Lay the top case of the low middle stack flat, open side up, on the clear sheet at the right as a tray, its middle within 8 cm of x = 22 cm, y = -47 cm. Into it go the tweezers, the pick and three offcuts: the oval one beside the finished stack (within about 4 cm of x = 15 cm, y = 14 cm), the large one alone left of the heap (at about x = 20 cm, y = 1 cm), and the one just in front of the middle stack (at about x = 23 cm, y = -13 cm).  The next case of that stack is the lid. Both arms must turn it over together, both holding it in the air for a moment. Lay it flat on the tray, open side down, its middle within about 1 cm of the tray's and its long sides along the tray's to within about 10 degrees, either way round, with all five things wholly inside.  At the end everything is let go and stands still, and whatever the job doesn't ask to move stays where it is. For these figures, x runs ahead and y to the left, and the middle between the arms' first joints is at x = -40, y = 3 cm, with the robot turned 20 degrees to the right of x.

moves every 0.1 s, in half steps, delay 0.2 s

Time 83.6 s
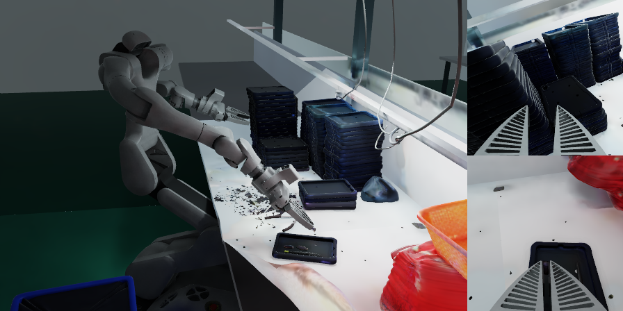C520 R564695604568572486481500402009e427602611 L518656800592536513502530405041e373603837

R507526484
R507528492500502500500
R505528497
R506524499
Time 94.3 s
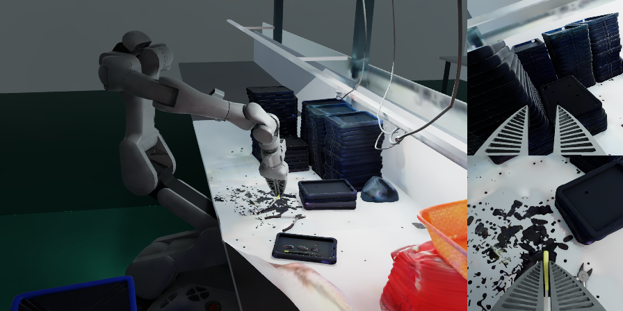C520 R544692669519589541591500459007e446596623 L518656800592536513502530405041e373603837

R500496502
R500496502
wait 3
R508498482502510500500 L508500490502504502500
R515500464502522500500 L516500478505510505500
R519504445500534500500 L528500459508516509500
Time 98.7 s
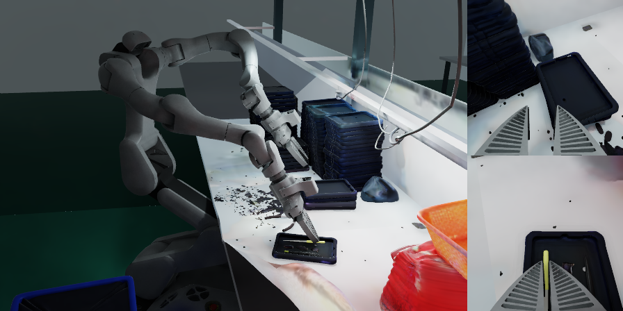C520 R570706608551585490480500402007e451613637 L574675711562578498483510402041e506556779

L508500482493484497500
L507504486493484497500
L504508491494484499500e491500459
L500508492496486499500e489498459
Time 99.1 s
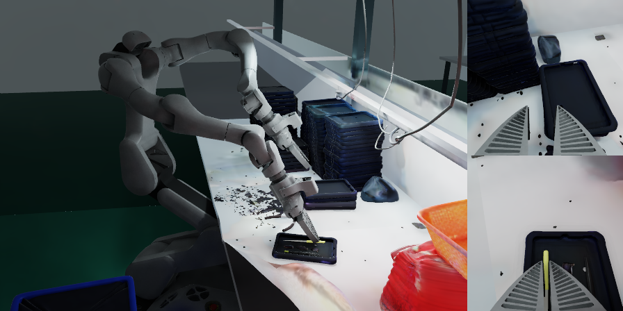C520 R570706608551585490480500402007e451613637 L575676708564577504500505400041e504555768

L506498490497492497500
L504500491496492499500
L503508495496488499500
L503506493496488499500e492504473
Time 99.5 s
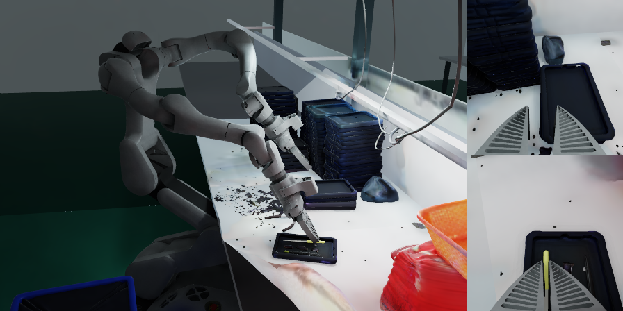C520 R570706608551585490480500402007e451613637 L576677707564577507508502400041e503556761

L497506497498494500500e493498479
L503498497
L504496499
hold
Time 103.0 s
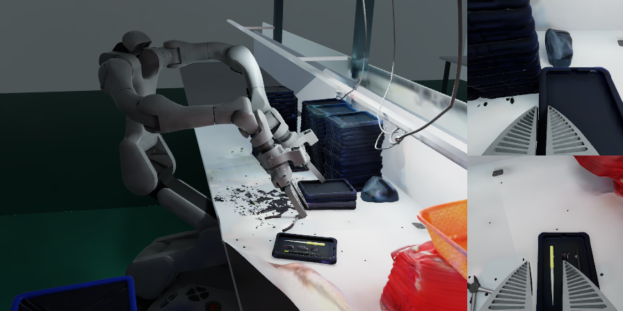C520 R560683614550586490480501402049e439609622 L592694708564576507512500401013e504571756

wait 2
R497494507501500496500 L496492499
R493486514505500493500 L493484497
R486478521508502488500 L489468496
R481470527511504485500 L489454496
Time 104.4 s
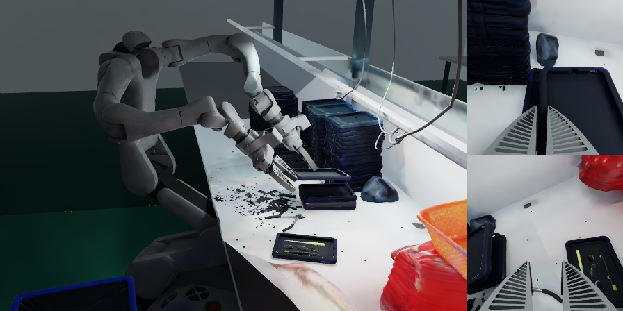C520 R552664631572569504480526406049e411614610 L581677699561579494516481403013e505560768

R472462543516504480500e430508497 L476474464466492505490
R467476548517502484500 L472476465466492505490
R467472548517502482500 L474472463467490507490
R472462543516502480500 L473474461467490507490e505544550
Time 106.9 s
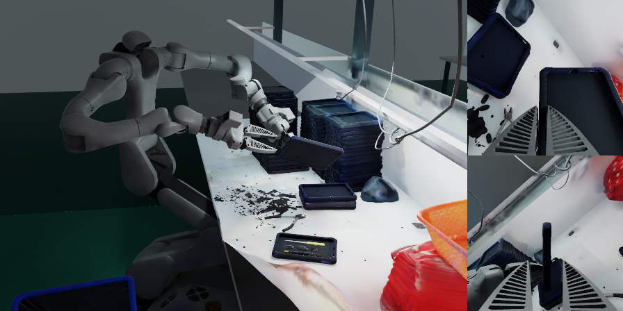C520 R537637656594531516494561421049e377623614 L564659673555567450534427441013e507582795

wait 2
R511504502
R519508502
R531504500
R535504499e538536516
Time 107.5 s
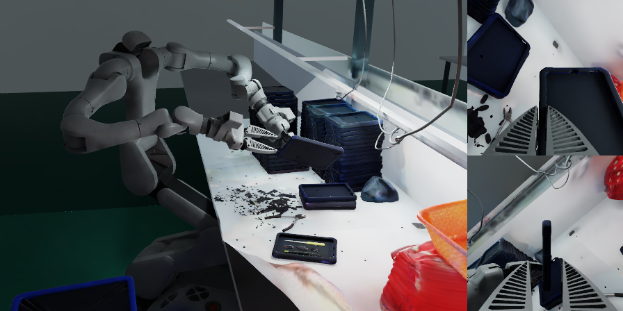C520 R539638657594530517494562421049e378625615 L564659673556567450534427441013e507582795

R528500498e532530516
R525502501
R520506500500500502500
R518504498
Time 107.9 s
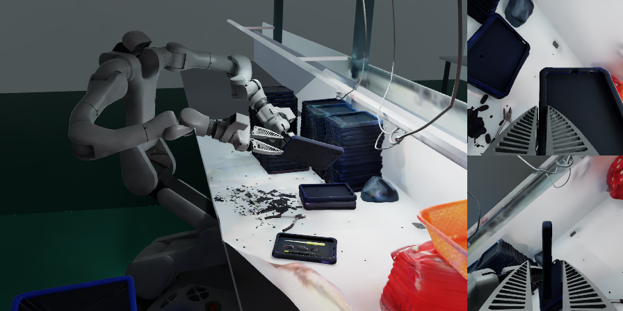C520 R544639658594530517494562421049e383630617 L564659673556567450534427441013e507582795

R516502497
R512504499
R512504497
R512504497
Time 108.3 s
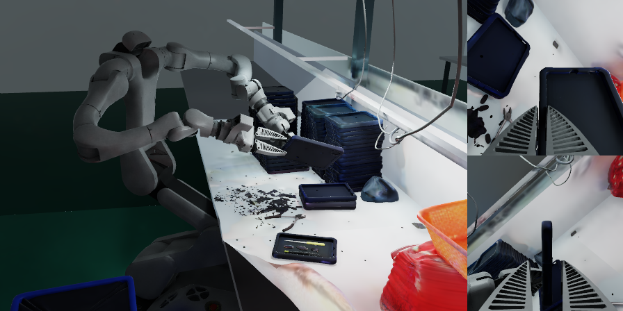C520 R546640658594531517494562422049e386631618 L564659673556567450534427441013e507582795

R512504497
R510504498
R505504497498500500479
R502502498498500502479
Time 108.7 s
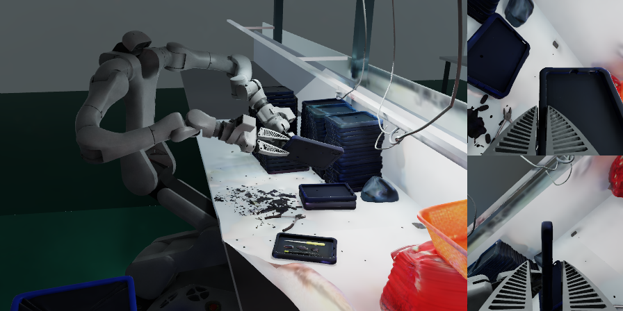C520 R549640658594530517494562422049e388632619 L564659673556567450534427441013e507582795

R500502498498500502491
hold
hold
hold
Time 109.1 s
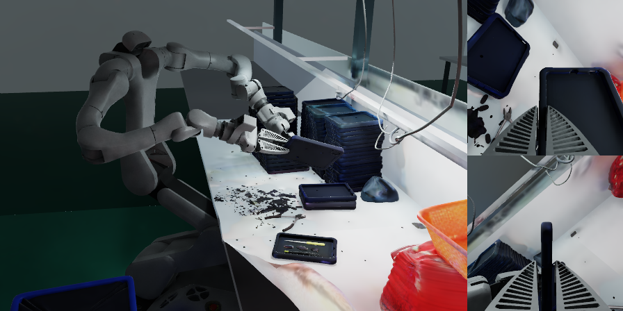C520 R549640658594531517494561421027e389633619 L564659673556567450534427441013e507582795

hold
R500502500500500500473
R500502500500500500473
R500502500500500500485
R500502500500500500485
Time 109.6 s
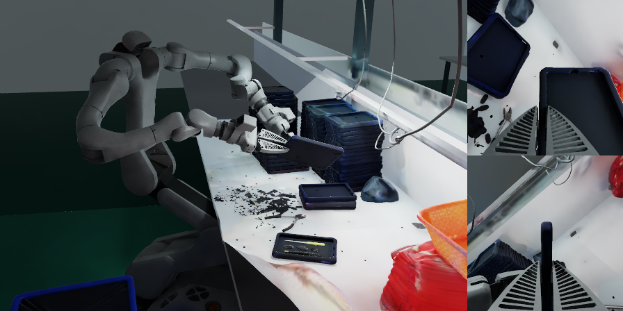C520 R549641658594531517494561421016e389632619 L564659673556567450534427441013e507583795

R500502500500500500485
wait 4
R500500500494498499490 L500502498493498497490
R500500500487496497490 L499506494487496497490
R500500500479492496490 L498510490479492496490
R500500500472490496490 L497512488472490496490e484578520
R498500500466488495490 L495514485468490495490e476596522
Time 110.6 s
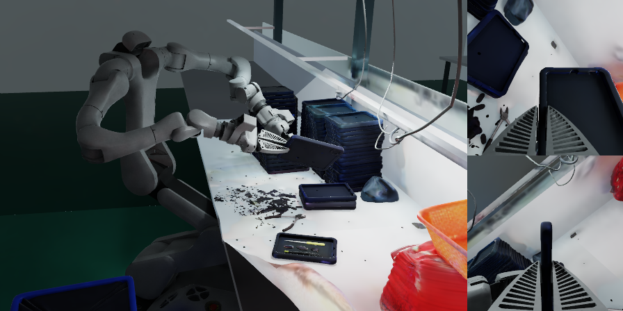C520 R549641658594531517497555417016e389631618 L565660672558561447535422448013e506589796

R496506501464488495490 L492524483466490495490
R497508503462488496490 L492524483464488495490
R498504502462488496490 L494520481464488493490
R498504500462488496490 L493520479464488495490
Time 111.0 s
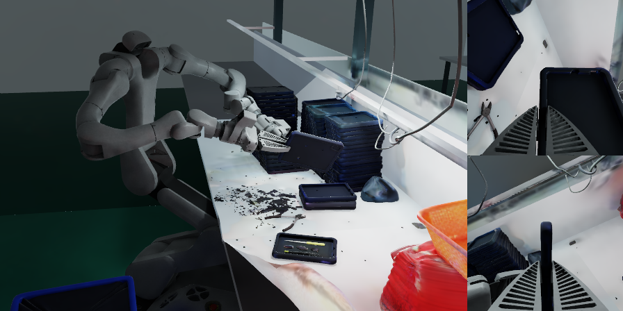C520 R549640658594530517505536407016e390628616 L565661669564547439534412468013e502603799

R498504500464486495490 L491518479464488495490e449600492
R498504500464486495490 L493516477464488495490e442600488
R496506499462488496490e503494497 L491520475464490495490
R496504499462488496490e504498499 L490516473464490495490
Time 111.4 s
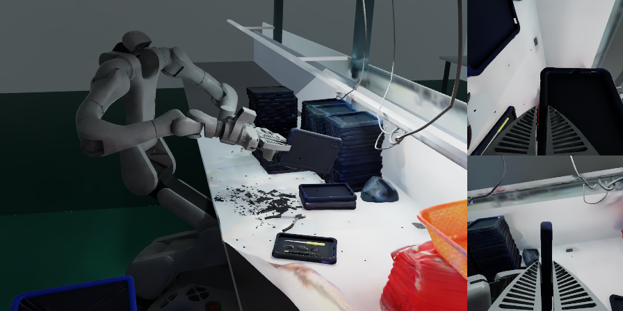C520 R549640658594530517516508402016e390625614 L566662664573525436531405498013e493622797

R498504500464488495490 L493514475464490495490
R498502500464488495490 L495510475464488495490
R498500500464488495490 L494506473464488495490e438566448
R500498498464488495490 L496504470462490496490e438558440
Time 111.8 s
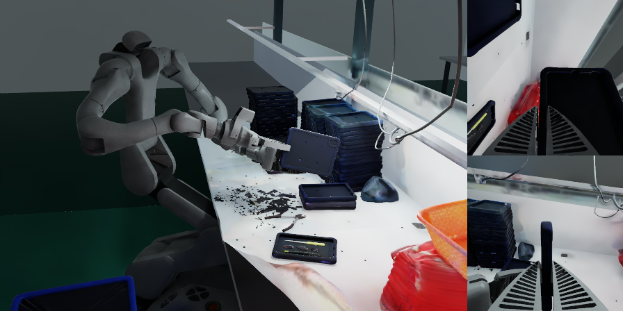C520 R549641658594531517524482405016e391623613 L566663660579505439525406525013e483636790

R498502500464488495490 L494506471462490496490
R498500500466490495490e502500500 L494502473466490495490
R500496500468490495490e502504502 L496498474469492497490
R500496500476492495490 L497498478475494497490
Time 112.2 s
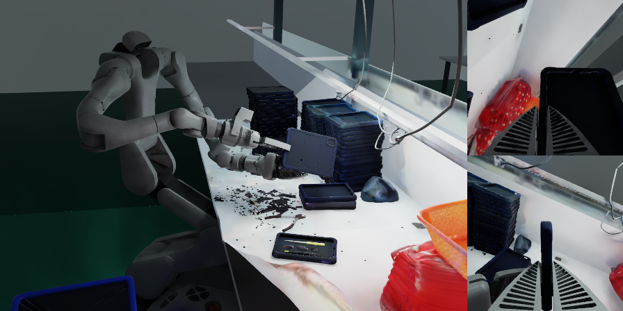C520 R549641658593531517529460413016e391621611 L567663656583489445519414547013e474644780

R500494498483494496490 L496498480481496498490e476506446
R500492500491498498490 L497496484489498498530e481506469
R500496502 L494502491496500501530
R501496504 L495500495498502502525
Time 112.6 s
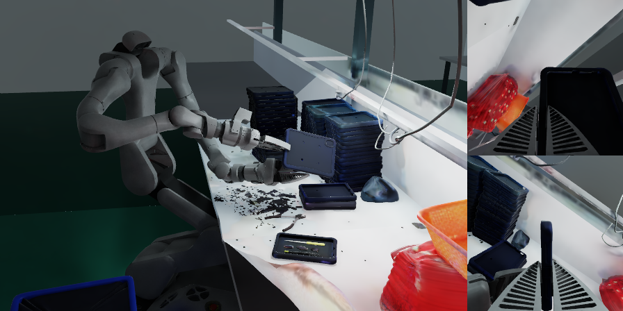C520 R549641657593532516532447422016e391621611 L568662654585478452514421560015e471646769

R501492504 L497500497
R500492502 L497502497
R500494502 L497502497
R501494504 L497502497
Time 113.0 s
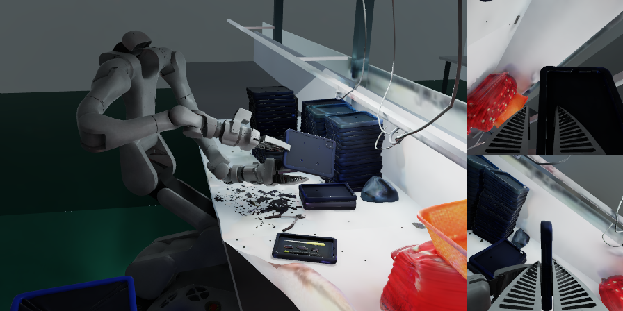C520 R549642657593532516532446422016e391621611 L567662653585478452514422561041e469646769

R500494502 L484504503
R500496502 L474508512
L460512525
R502496500 L449514531
R500502492496500499490e495512507 L446508542
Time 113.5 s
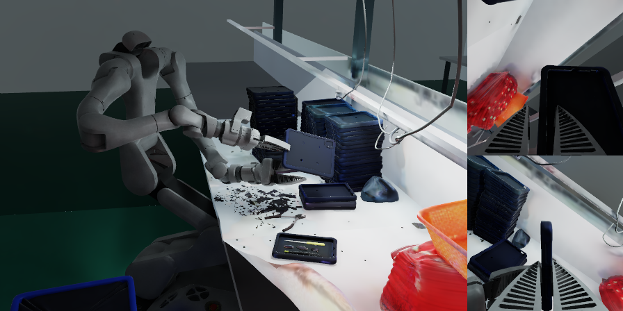C520 R549642658593532516532446422016e391621611 L563663655585478452515423562041e467648772

R498506482491500498490e489510506 L447500550
R489532470488502501490 L451494556
R489538457484502501490 L455490557e453520565
R489540447479504498490 L461488557e454516563
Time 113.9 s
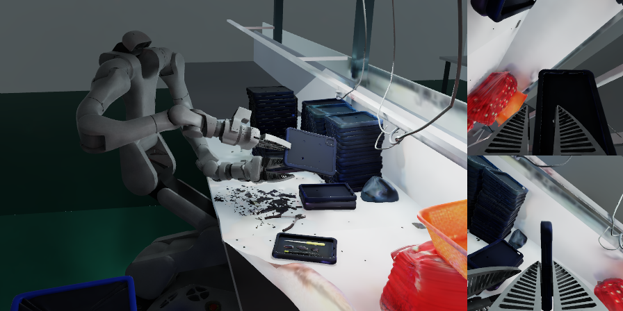C520 R549641655594531515531442425016e390622612 L553662664585478452515423562041e461652783

R485548442475504499490e470500502 L461492555
R485552440475504499490e469506507 L469492546
R483556442475504499490 L477492538
R484558446475504499490 L490496521
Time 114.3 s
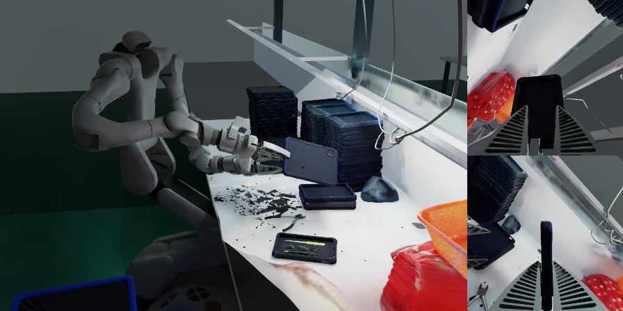C520 R547647643595530507527429435016e385621611 L546659674585478452515423562041e454654793

R484556444475504499490 L498500509
R486552444475504499490
R484554444475504497490e477520515
R484556446475504497490e478528521
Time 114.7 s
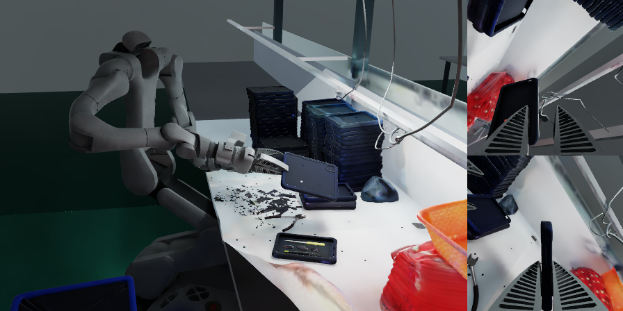C520 R545656633596529500524418448016e381622613 L544659676585478452515423561041e453654796

R482568453477506499490
R482568455477504499490
R486560452475504499490
R486560452475504499490
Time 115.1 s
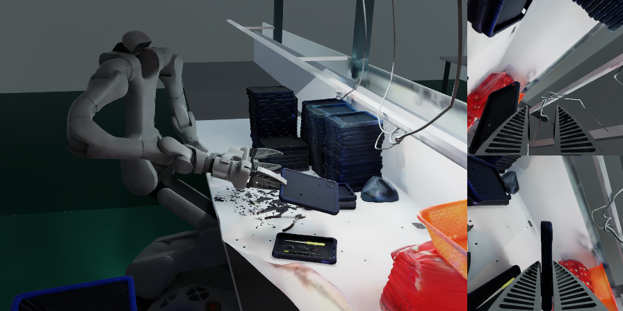C520 R543664623597525493520410461016e378625615 L545659676585478452515422561041e453654797

R486558454475506497490e493534524
R488556455477504497490e496538528
R486560464481504498490
R489544476485504499490
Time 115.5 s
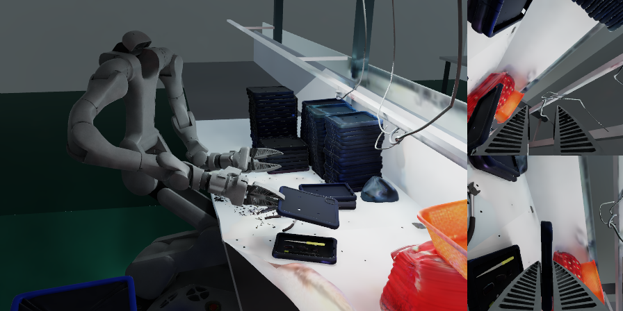C520 R541675613597520485517404480016e377630618 L545659676585478452515422561041e453654797

R490538484487502499490
R492530481487502499490
R494530483490502500490
R497520486491502498490
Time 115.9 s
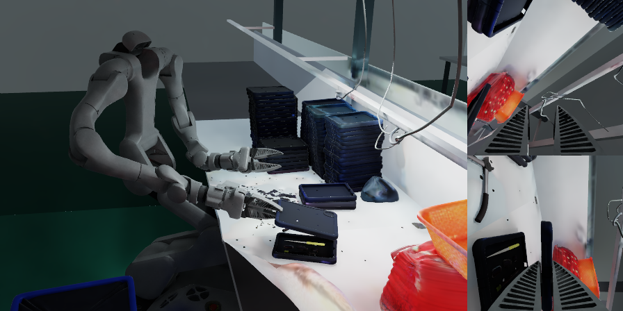C520 R539683608597518482516402489016e377634622 L545659676585478452515422561041e453654797

R498516490494502499490
R497514495494500499490
R496512493
R496514493496500499490
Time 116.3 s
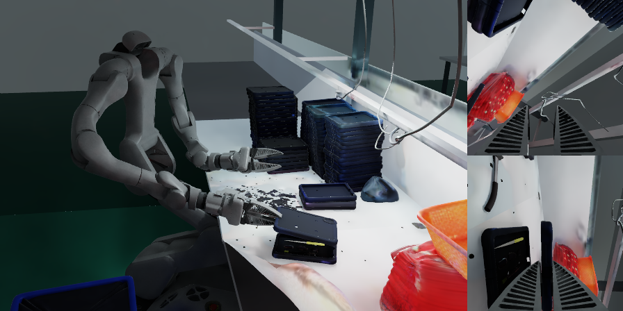C520 R539685606597516480515401493016e378636623 L545659676585478452515422561041e453654797

R497512497496500499490
R497512497496500501490
R499510496496500501490
R500508498
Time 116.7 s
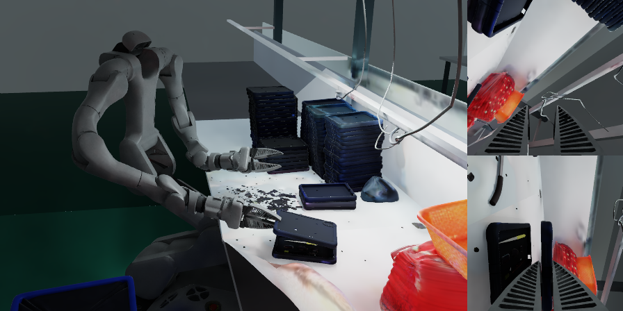C520 R538688605597515479514401496016e378637624 L545659676585478452515422561041e453654797

R498504500
hold
hold
hold
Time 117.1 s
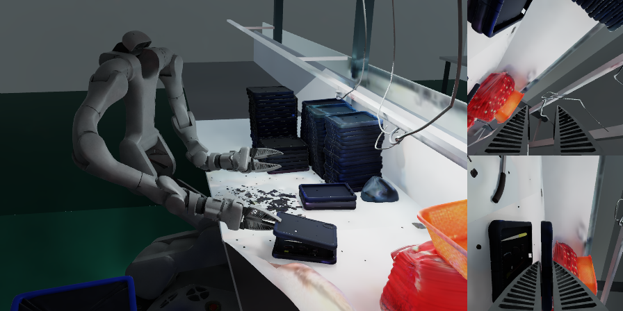C520 R538688604597515479514401497016e379638625 L545659676585478452515422561041e453654797

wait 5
R502514502498504498490
R504524501
R506534499500506500490
R509532496500508500490
R508530498
R506520499
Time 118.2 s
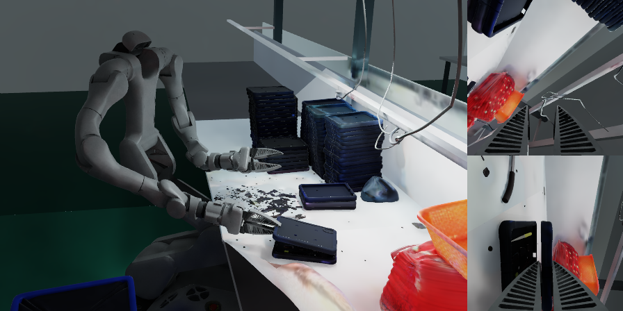C520 R538694605596514476514401498016e380640627 L545659676585478452515422561041e453654797

R504510499500502500514
R502506500502500500511
R500504500502500500509
hold
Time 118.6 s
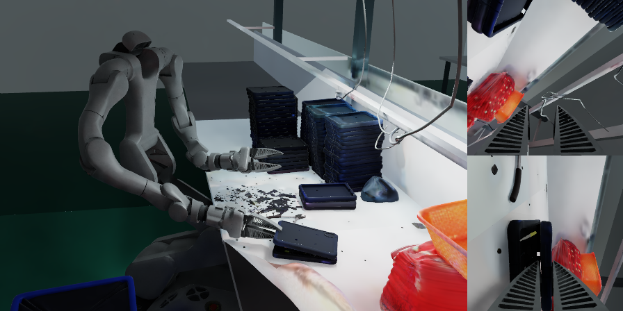C520 R539697605596514475514401498021e382643630 L545659676585478452515422561041e453654797

hold
hold
R502502498500500500514
R500502498500500500514
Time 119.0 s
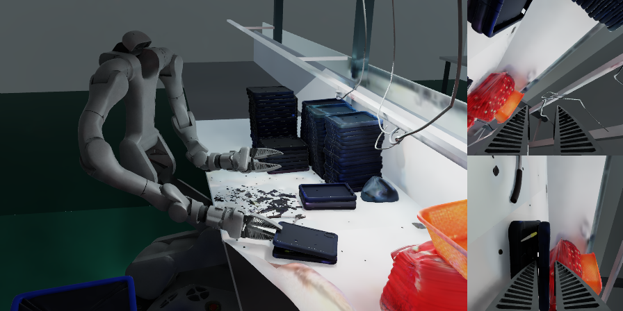C520 R539697605596514475513401497025e382643630 L545659676585478452515422561041e453654797

R502498500500500500508
hold
hold
hold
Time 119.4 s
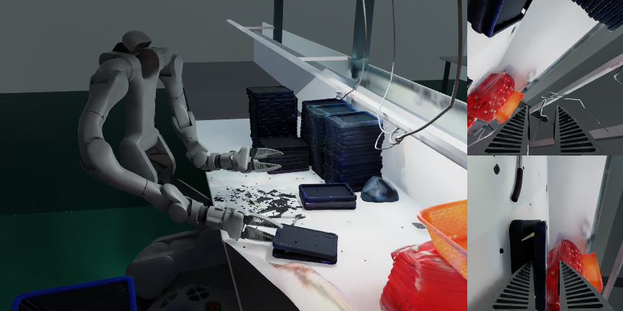C520 R539697605596514475514401497038e382643630 L545659676585478452515422561041e453654797

R500500500500500500514
R500500500500500500514
R500502500500500500508
hold
hold
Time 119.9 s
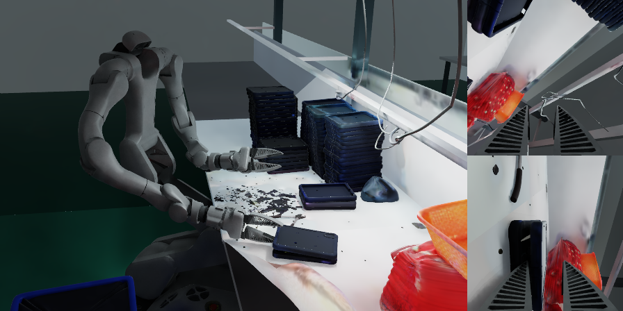C520 R539697605596514475513401497051e382643630 L545659676585478452515422561041e453654797

hold
R496500501
R494500501
R490500502
R488502501
R485502499
R481500498
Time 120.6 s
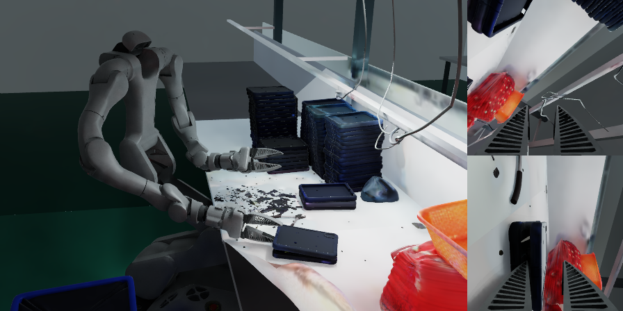C520 R538697606596514475514401497051e381643630 L545659676585478452515422561041e453654797

R477500499
R473502500
R469498500
R466494503
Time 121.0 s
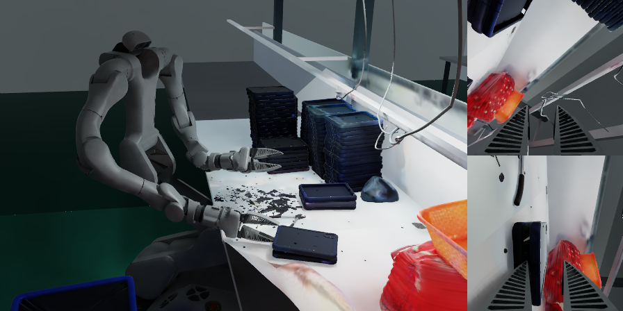C520 R536697606596514475513401497051e379642629 L545659676585478452515422561041e453654797

R458484505
R454478504
R456466503
R458460505
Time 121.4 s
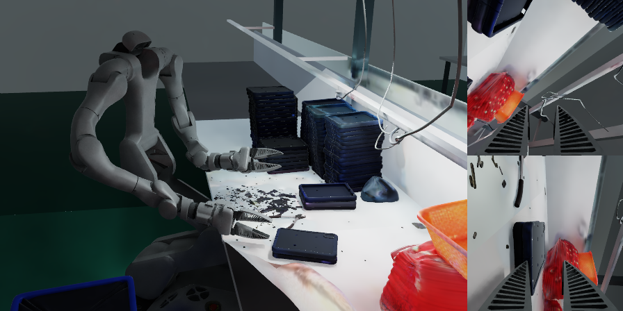C520 R529694607596513475513401497051e374639628 L545659676585478452515422561041e453654797

R474476504
R486496501
R495502495
R497502497
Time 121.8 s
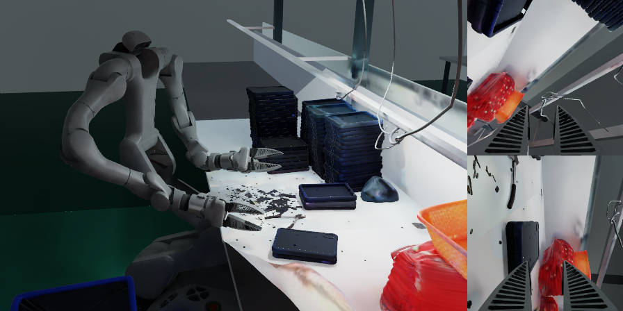C520 R524688609596513475513401497051e368633624 L545659676585478452515422561041e453654797

R497500497e493504508
R497500497
R495508503
R498506502
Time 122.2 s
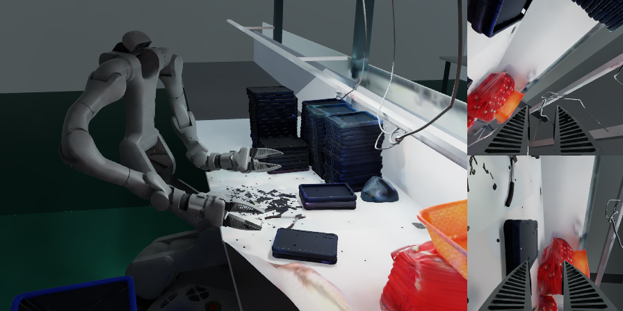C520 R524687608596513474513401497051e368633624 L545659676585478452515422561041e453654797

hold
hold
hold
hold
